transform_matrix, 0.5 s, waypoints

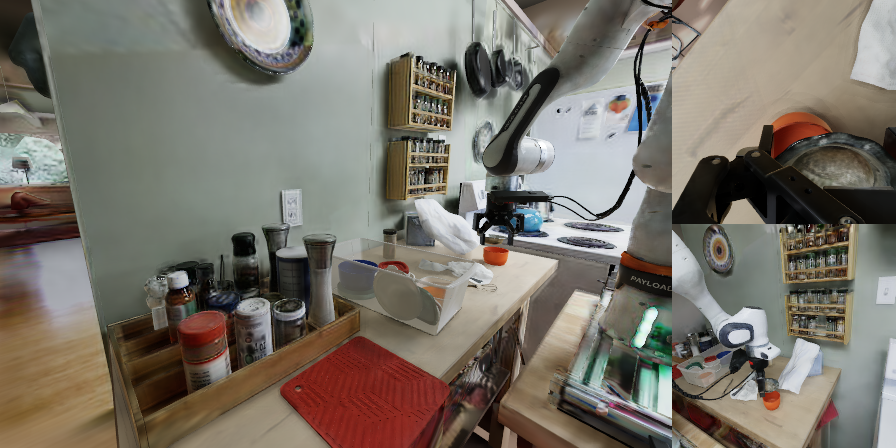R 344 -184 76, -3 3 -100, 74 68 0, 80. Camera 32 756 326, 75 -63 -20, -64 -76 -1
matrix: -0.676 0.736 -0.026 0.344 0.736 0.677 0.030 -0.184 0.040 0.001 -0.999 0.076; gripper: 0.080

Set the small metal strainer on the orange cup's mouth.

matrix: -0.684 0.729 -0.005 0.337 0.729 0.684 0.004 -0.202 0.006 -0.001 -1.000 0.073; gripper: 0.040
